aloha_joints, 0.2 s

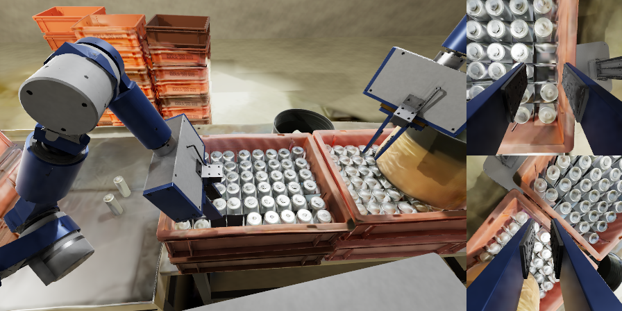R joints 21 34 7 -91 118 106 -81, 379 -356 411, -6 27 -96, 82 56 11, 16. L joints -142 -114 144 -103 -52 120 2, 362 -23 336, -5 -35 -93, -99 14 0, 38. Torso joints 548. Base. Head -12 46. Camera 118 -11 721, 69 -14 -71, -20 -98 1
[-2.482, -1.997, 2.505, -1.790, -0.901, 2.099, 0.034, 0.44, 0.364, 0.597, 0.121, -1.595, 2.059, 1.843, -1.412, 0.18, 0.548, 0.000, 0.000, 0.000, -0.201, 0.798]

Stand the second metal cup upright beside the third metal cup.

[-2.463, -1.985, 2.518, -1.797, -0.886, 2.090, 0.038, 0.43, 0.364, 0.597, 0.121, -1.595, 2.059, 1.843, -1.412, 0.17, 0.548, 0.000, 0.000, 0.000, -0.200, 0.797]
